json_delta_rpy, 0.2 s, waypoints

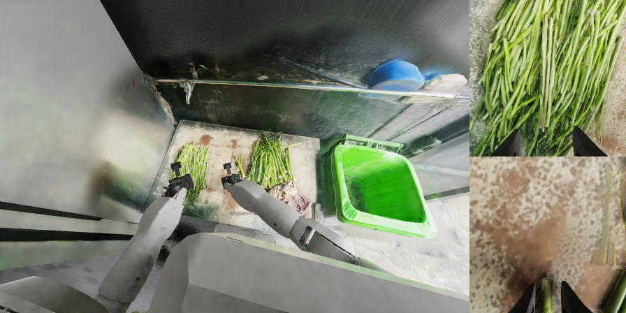R 410 169 16, 33 18 -93, 47 -88 -1, 19. L 323 386 150, 45 26 -85, 49 -87 0, 39. Base. Head 13 66. Camera 140 75 943, 42 10 -90, 22 -97 0

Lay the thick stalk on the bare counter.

{"right": {"position": {"x": 0.1, "y": 2.6, "z": 4.7}, "rotation": {"roll": 0.0, "pitch": -0.2, "yaw": 0.2}, "grip": 0.22}, "left": {"position": {"x": 0.1, "y": 0.2, "z": 0.1}, "rotation": {"roll": 0.0, "pitch": 0.0, "yaw": 0.1}, "grip": 0.44}}
